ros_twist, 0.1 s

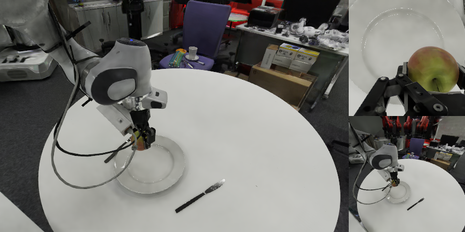R 500 -129 97, -2 1 -100, 29 96 1, 66. Camera 164 -444 584, 68 37 -64, 50 -87 2

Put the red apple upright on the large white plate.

twist: {linear: {x: -0.018, y: -0.052, z: -0.124}, angular: {x: 0.00, y: 0.00, z: 0.00}}
gripper: {position: 0.026}
